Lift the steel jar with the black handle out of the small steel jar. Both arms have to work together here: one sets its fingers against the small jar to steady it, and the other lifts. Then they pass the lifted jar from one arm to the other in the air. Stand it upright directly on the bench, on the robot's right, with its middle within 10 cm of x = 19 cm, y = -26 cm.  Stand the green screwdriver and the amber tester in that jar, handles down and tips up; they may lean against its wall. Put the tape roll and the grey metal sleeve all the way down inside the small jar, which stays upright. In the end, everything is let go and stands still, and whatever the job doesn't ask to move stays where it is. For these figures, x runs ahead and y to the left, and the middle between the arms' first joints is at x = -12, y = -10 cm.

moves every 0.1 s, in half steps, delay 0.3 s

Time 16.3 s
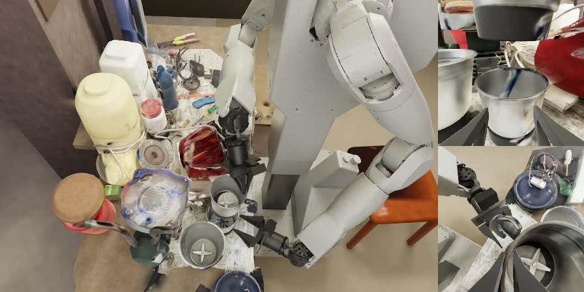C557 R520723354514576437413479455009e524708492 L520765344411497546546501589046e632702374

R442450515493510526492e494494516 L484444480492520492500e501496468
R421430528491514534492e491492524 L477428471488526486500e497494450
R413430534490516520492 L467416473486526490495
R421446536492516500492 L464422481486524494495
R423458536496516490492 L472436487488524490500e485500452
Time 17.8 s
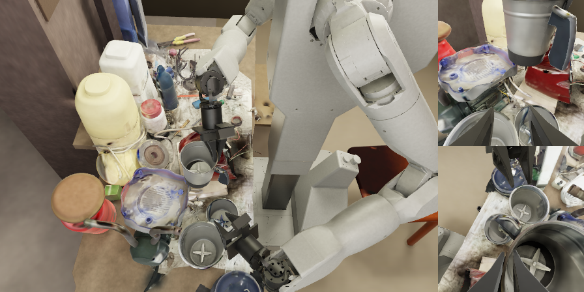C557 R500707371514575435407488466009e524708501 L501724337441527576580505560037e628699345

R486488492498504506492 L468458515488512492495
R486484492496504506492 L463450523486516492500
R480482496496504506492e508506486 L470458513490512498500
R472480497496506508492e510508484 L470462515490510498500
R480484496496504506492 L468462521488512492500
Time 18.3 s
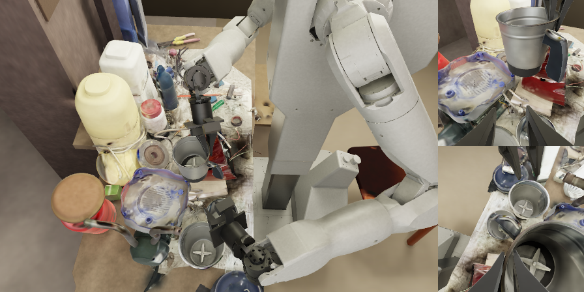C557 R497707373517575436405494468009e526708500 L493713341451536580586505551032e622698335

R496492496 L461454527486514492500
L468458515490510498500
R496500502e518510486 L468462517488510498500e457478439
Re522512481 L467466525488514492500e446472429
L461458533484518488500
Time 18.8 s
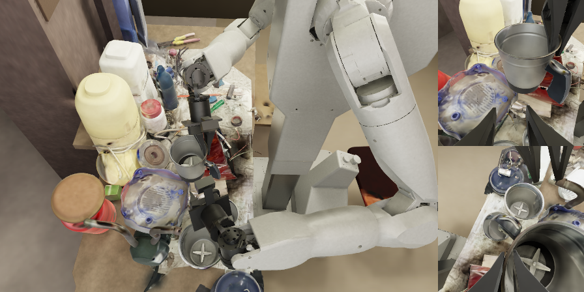C557 R493705372513574434405490471009e527709498 L484701347460544580591507541032e611696322

R506502498 L468458517486512496500
L469462523486512496500
R494500502e522512481 L471474539486516490500
R496498502e525514477 L465474545482518488500
L461470541478518493500e402442424
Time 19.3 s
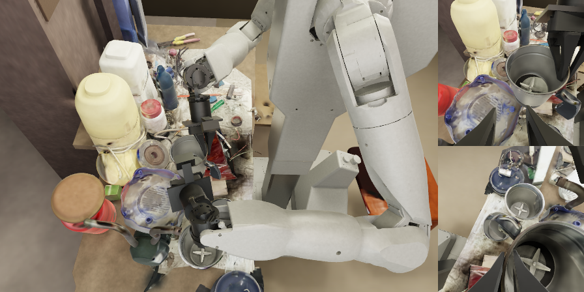C557 R494705372513574434405490471009e530711496 L478693353470553579594505533032e596690308

R510504498 L471484547480518490500e406440432
L481498550482518486500e415446446
R494500502e524512479 L487496524488510492500
R496500502e527512475 L484490512490506498500
R502500496 L490502518492506496500
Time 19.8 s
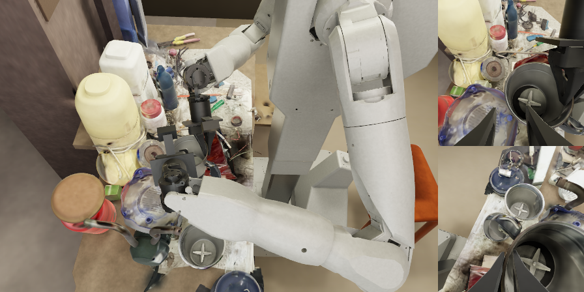C557 R494704372513574434405490470009e533712494 L472692367491566574598495517032e579683296

R508502498 L497512526492508492500
L492500514492506496500
R492500502e518508484 L488498506492504498500e470476485
R496500502e520508482 L492502506494504496500e476478485
L496504506494502496500
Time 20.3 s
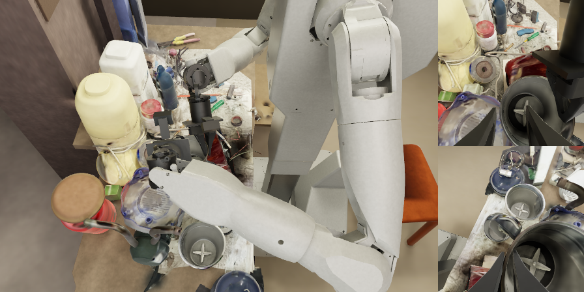C557 R494704372513574434405491470009e536714491 L470691373497571571599493511032e569678292

R508502498 L492502506496502498500
L494504508496504496500
R496498502 L496504504
Re512504488 L494500496
Re512504490 L496500494e500488492
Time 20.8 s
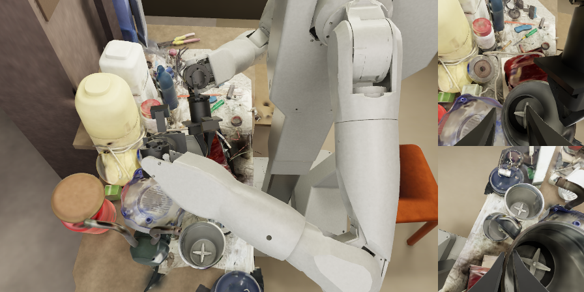C557 R493705372513574434405490471009e538715489 L470692377502573568599490508032e563675290

L498502494e502488492
R504502500 L500502492
R500502502 L500504494
L500504498
hold
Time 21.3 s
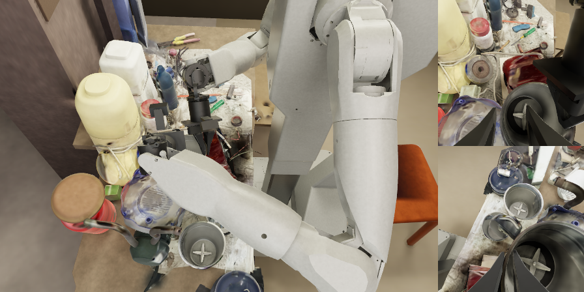C557 R493704372513574433405490471009e539715488 L469691377502574568599490507032e562674290

hold
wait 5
L500518502
L500538508
L500532506
L502530508
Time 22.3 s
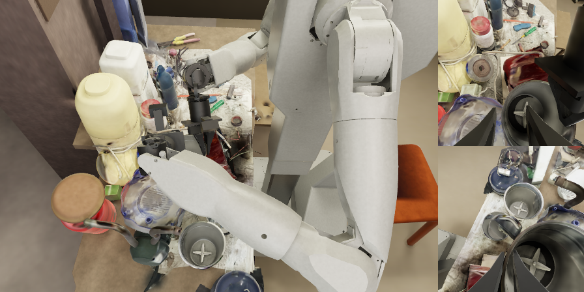C557 R493704372512574434405490471009e539715488 L469692376502574567599490508032e562674290

L500528508
L498530508
L502520508
L502516506
L500516506
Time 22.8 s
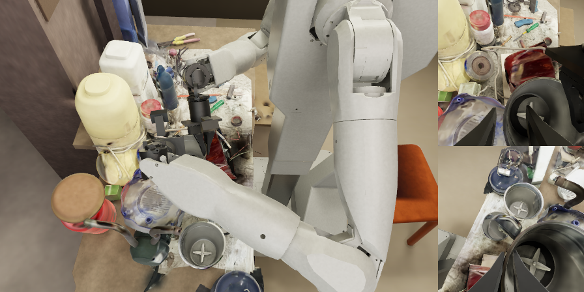C557 R493704372512574434405490471009e539715488 L469700377502574567599490508032e562676291

L500518506
L502518506
L500516506
L500516506
L502512506
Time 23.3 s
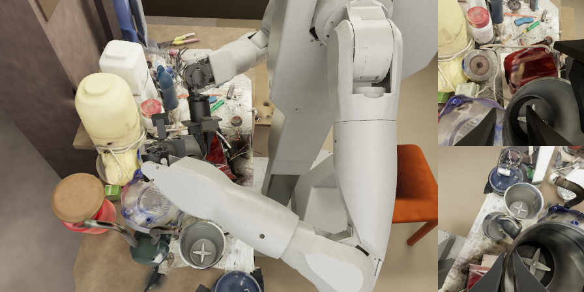C557 R493704372512574434405490471009e539715488 L469703378502574567599490508032e563677292

L502506504500500500468
L500502502500500500468
L500502502500500500482
L502502504500500500491
L502502504500500500491
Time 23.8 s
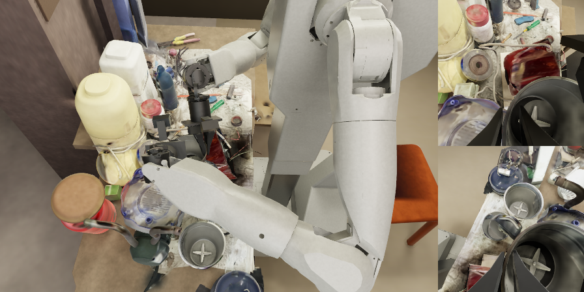C557 R493704373513574434405490471009e539715488 L469705378502575567599490508010e563678293

L502502502500500500491
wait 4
R498498500500500502536
R498498498500500502536
R500500500500500500528
R502506500502500498508 L500490502
R502506502 L496488502
R502504502 L496490500
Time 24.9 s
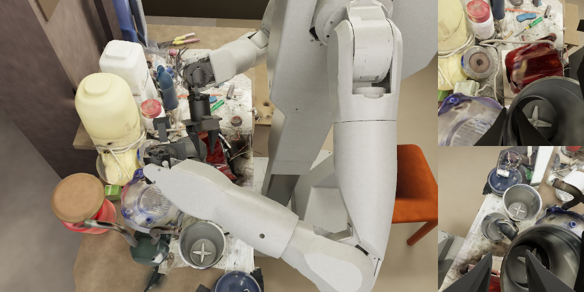C557 R493703372512573433405488471042e539715488 L469708378502575566599490509010e564678293

R502504500 L498492500
R500474510
R496442520
R493432538500494502500
R489434552500490504500
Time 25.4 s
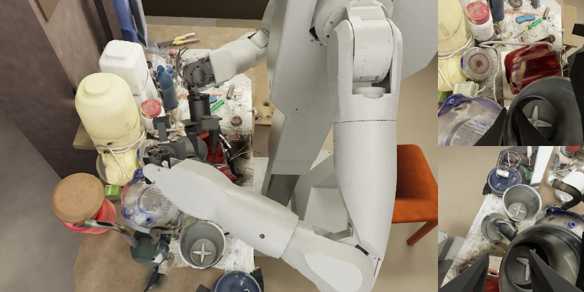C557 R493703373513574434405490471043e537714489 L469706378502575566599490509011e564678293

R496474568504480502500
R502506574504472502500
R499516562504476502500e466472583
R502524564504478502496e460464593
R498522574506472504500
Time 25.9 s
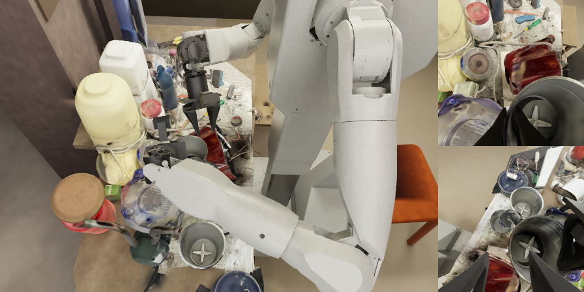C557 R494690385521574436410488457043e528710497 L469706378502575566599490509011e564678293

R492518568504478504500
R502524564506480502500e478462579
R510530564506478502500e476454589
R506536578508476506500
R487522556506490506500
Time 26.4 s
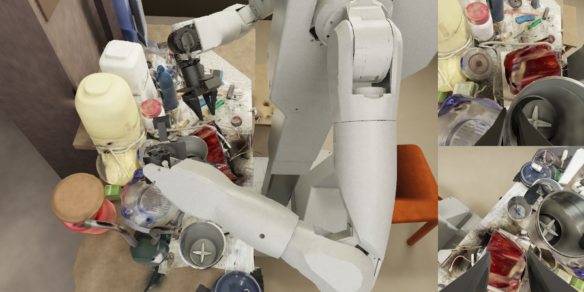C557 R495695399534575443421489440039e523703515 L469706378502575566599490509011e564678293

R503526546504494504500e492460566
R515534548504490506500e492454576
R516546572508486510500e502450588
R495530560508496508500
R501530546506498508500
